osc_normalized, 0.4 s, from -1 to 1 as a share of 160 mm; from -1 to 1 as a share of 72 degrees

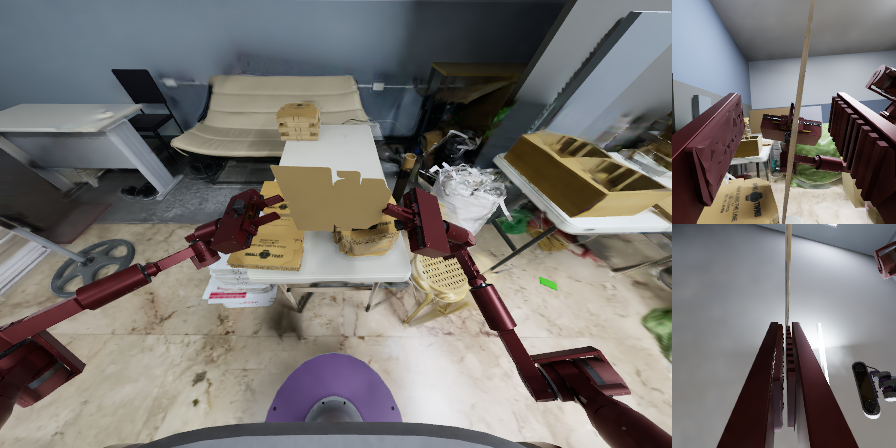R 479 -124 332, -6 88 47, -98 4 -21, 1. L 499 140 315, -3 -90 43, -100 0 -8, 44. Camera 186 -2 637, 63 -1 -77, 0 -100 1

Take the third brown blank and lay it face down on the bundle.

[0.001, 0.000, -0.001, 0.000, 0.000, 0.001, 1.00, -0.024, -0.009, 0.032, 0.038, -0.086, -0.031, 0.04]
